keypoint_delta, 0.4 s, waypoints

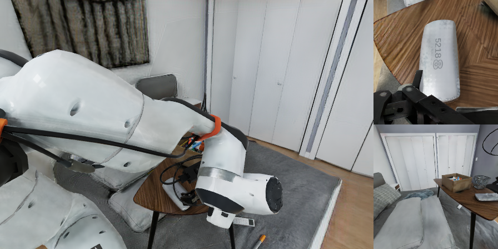R 8 507 498, -47 60 64, 80 -1 60, 88. Camera 590, -1 44 90, 100 3 0

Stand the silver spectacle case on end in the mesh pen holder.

R480515491503508495512510497
